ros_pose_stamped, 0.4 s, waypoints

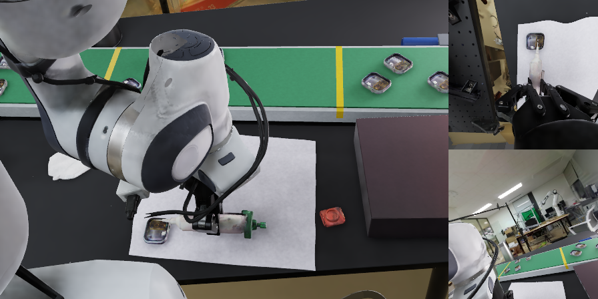R 319 -71 42, -3 2 -100, 100 -4 -3, 26. Camera -123 -204 748, 63 14 -76, 9 -99 -11
pose: {position: {x: 0.3190, y: -0.0707, z: 0.0419}, orientation: {x: -0.720, y: -0.694, z: 0.004, w: 0.016}}
gripper: {position: 0.0265}

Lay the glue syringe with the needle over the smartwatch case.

pose: {position: {x: 0.3217, y: -0.0763, z: 0.0240}, orientation: {x: -0.718, y: -0.696, z: 0.001, w: 0.003}}
gripper: {position: 0.0004}
